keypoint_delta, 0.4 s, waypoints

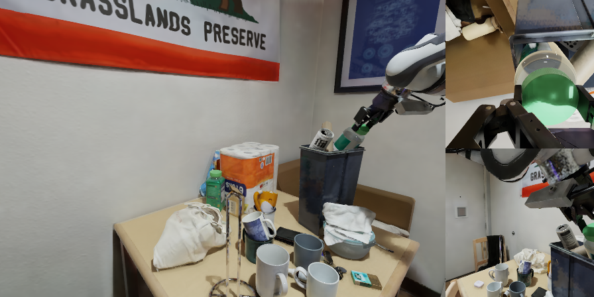R 538 89 837, -19 81 56, -94 1 -33, 60. Camera 526, 0 20 98, 100 -1 0

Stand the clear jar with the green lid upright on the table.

R526403447464505482539503509
